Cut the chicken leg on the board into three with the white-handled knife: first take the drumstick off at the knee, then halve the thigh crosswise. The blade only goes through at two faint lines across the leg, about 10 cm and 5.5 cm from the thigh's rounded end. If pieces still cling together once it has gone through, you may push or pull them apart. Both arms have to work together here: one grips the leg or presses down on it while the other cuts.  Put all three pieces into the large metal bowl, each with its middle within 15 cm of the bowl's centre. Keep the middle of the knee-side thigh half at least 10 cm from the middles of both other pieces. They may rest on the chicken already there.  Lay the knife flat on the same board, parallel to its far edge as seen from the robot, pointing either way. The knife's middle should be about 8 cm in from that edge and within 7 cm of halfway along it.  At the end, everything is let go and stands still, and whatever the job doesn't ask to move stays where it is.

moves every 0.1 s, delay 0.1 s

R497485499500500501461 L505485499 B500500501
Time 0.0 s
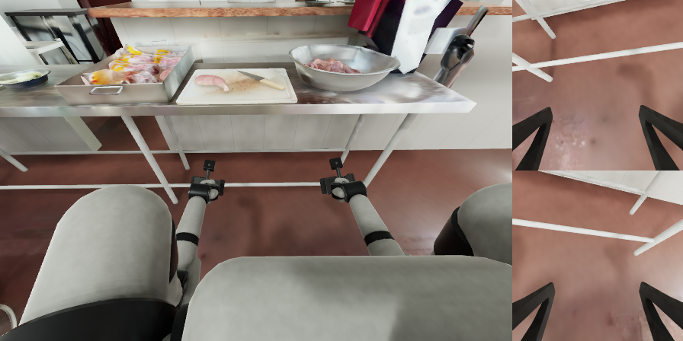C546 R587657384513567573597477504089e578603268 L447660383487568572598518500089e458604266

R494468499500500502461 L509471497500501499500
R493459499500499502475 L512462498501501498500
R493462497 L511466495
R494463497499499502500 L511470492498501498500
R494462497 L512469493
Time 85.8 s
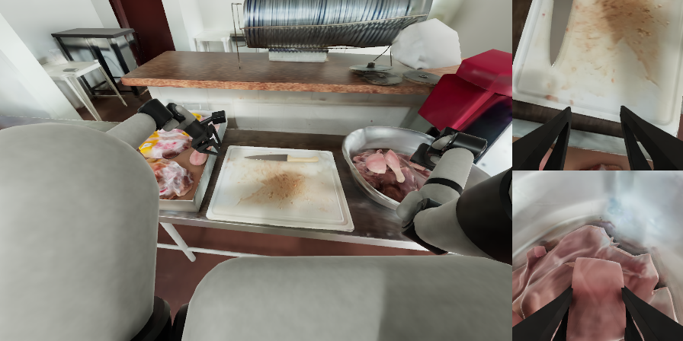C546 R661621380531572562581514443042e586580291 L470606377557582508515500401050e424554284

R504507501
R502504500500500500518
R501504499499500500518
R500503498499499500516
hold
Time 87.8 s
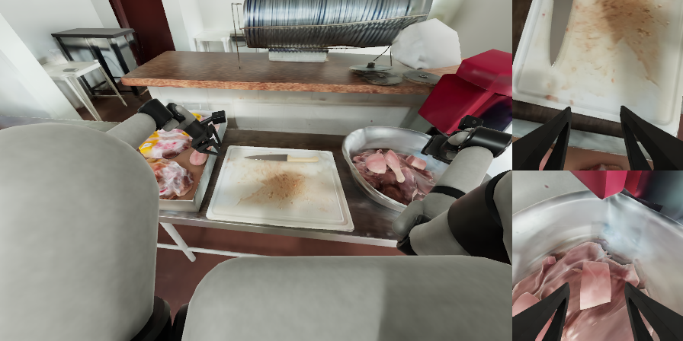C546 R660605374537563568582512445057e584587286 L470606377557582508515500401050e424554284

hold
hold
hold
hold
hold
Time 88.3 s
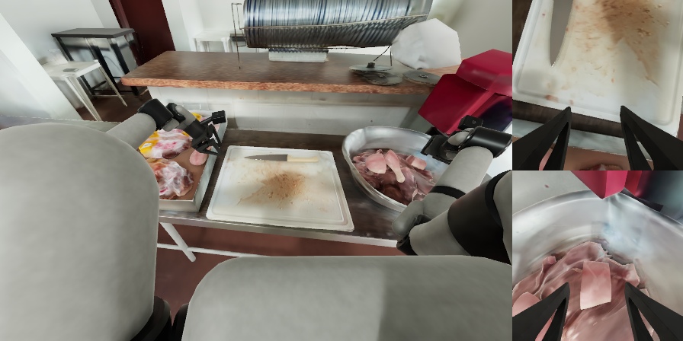C546 R660605374536563568582512445057e584587286 L470606377557582508515500401050e424554284

hold
hold
hold
hold
hold
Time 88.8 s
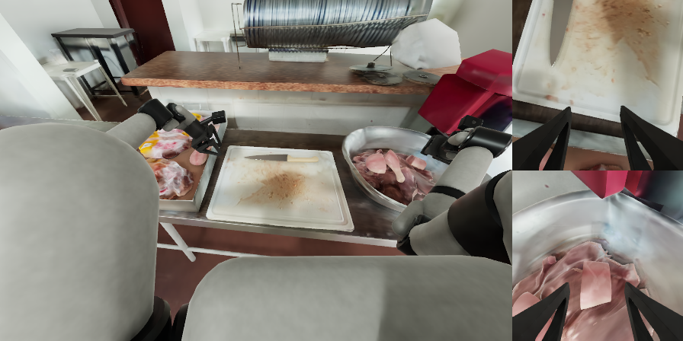C546 R660605374536563568582512445057e584587286 L470606377557582508515500401050e424554284

done
